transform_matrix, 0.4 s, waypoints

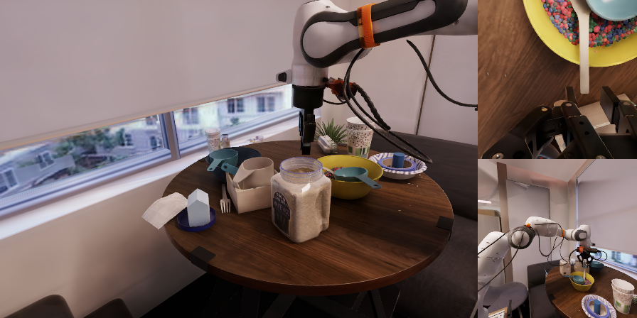R 704 11 119, 3 2 -100, -65 76 0, 31. Camera 303 626 393, 68 -63 -38, -70 -71 -7
matrix: -0.762 -0.647 0.026 0.704 -0.646 0.763 0.022 0.011 -0.034 0.000 -0.999 0.119; gripper: 0.031

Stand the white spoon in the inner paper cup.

matrix: -0.755 -0.655 0.026 0.701 -0.655 0.755 0.022 0.013 -0.034 -0.001 -0.999 0.085
